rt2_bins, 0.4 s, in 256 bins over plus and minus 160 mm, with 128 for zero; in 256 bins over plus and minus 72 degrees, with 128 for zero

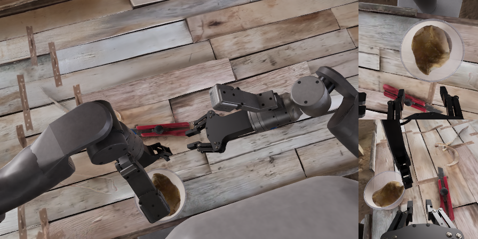R 289 -9 127, 6 86 -51, 98 -14 -12, 23. L 265 89 97, -9 -20 -98, -21 96 -18, 64. Camera 130 64 814, 29 -8 -95, -27 -96 0

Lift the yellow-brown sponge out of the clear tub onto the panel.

0 119 178 113 131 129 143 177 89 129 124 143 121 96 33
